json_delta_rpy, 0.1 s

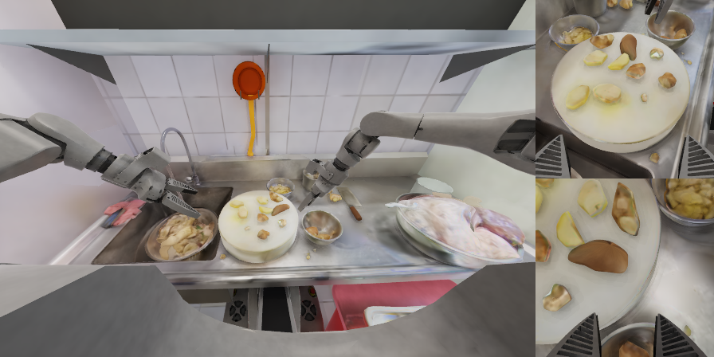R 263 -143 144, 15 35 -93, 69 -70 -15, 59. L 161 278 259, 27 -56 -78, -90 -43 0, 119. Base. Camera -233 24 617, 84 0 -55, 0 -100 -1

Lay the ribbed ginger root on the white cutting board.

{"right": {"position": {"x": -12.5, "y": -16.7, "z": 2.7}, "rotation": {"roll": 0.0, "pitch": 3.3, "yaw": -3.9}, "grip": 0.52}}
